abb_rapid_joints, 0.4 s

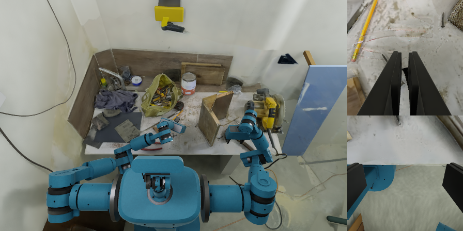R joints 147 -71 61 112 69 -141 -116, 379 -414 131, -1 2 -100, 1 -100 -2, 72. L joints -122 -115 158 -89 1 97 -47, 501 -76 99, 46 -30 -83, -45 -89 6, 6. Camera -165 -50 1294, 53 0 -85, 1 -100 0
T_ROB_R: MoveAbsJ [147.1,-70.6,60.7,111.6,68.8,-141.2,-115.6], vmax, fine, tool0;
T_ROB_R: g_MoveTo 72.0;
T_ROB_L: MoveAbsJ [-121.6,-115.3,158.1,-88.6,0.8,96.7,-47.4], vmax, fine, tool0;
T_ROB_L: g_MoveTo 6.0;

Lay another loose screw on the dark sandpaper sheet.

T_ROB_L: MoveAbsJ [-122.4,-114.3,157.6,-90.2,-0.6,98.1,-47.5], vmax, fine, tool0;
T_ROB_L: g_MoveTo 0.0;
